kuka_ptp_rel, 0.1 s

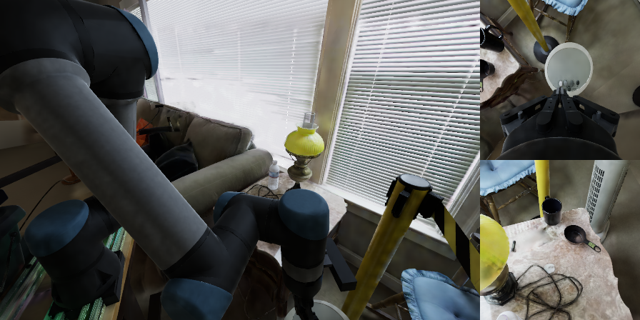R joints -228 -71 117 -142 -87 -28, 473 -299 242, 12 -4 -99, -33 -94 0, 1. Camera 258 -466 732, 34 82 -45, 92 -39 0

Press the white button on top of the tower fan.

PTP_REL {A1 0.12, A2 1.34, A3 -0.05, A4 -1.24, A5 0.03, A6 -0.15}
GRIP(0.0)
